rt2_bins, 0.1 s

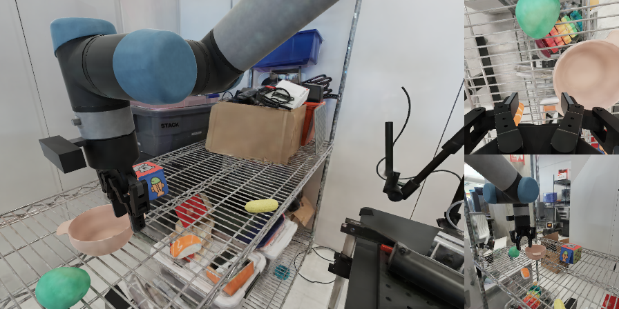R 689 143 99, -4 -6 -100, 99 -11 -3, 56. Camera 350 332 358, 51 -78 -36, -83 -56 4

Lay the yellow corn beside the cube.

0 119 99 124 125 129 112 88
